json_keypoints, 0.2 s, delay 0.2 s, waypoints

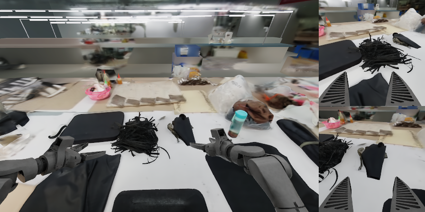R 579 -223 131, 77 23 -60, 29 -96 0, 119. L 513 372 155, 75 -35 -56, -42 -91 0, 119. Base. Head 0 33. Camera 50 24 724, 84 0 -54, 0 -100 0
{"right": {"points": [487.0, -250.0, 202.5, 559.1, -156.1, 130.3, 599.0, -289.1, 130.7]}, "left": {"points": [423.2, 414.4, 221.7, 483.9, 309.0, 155.0, 542.8, 434.9, 154.5]}, "base": [0.0, 0.0, 0.000], "head": [0.000, 0.574]}

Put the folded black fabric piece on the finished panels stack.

{"right": {"points": [487.0, -249.9, 202.7, 559.5, -156.5, 130.3, 598.8, -289.6, 130.9]}, "left": {"points": [423.2, 414.2, 221.7, 483.9, 309.1, 154.6, 542.5, 435.1, 154.3]}, "base": [20.6, -0.4, 0.002]}
